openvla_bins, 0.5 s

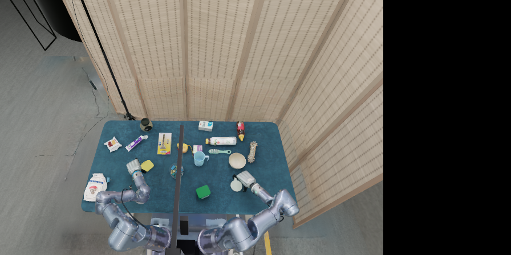R 305 371 1334, -41 68 61, -56 -72 42, 89, tips -33 77 126, -43 153 129, -41 81 83, -52 85 62, -65 76 51. L -341 272 1396, 26 29 92, -64 -66 39, 81, tips -17 77 134, -9 147 145, 11 77 95, 23 85 78, 40 86 69. Camera 1365, 0 -56 -83

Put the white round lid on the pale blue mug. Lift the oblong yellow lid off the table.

126 132 136 120 125 120 219 128 128 128 128 128 128 128 128 128 128 128 128 128 128 128 130 131 139 120 125 122 210 128 128 128 128 128 128 128 128 128 128 128 128 128 128 128
